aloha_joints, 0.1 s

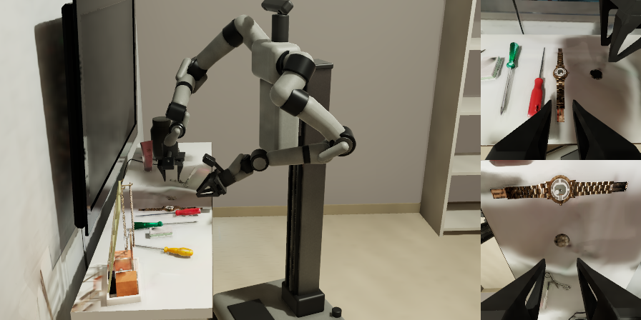R joints -45 28 -72 -99 25 73 -22, 418 -72 83, 0 0 -100, 94 -34 0, 45. L joints 50 31 -21 -140 -7 21 5, 349 47 63, 82 -29 -50, -33 -94 0, 30. Torso joints 680. Base. Camera 858 1731 824, -34 -87 -34, -93 37 0
[0.880, 0.549, -0.360, -2.439, -0.118, 0.375, 0.092, 0.33, -0.789, 0.497, -1.259, -1.723, 0.435, 1.282, -0.376, 0.50, 0.680, 0.000, 0.000, 0.000]

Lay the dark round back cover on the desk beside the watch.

done
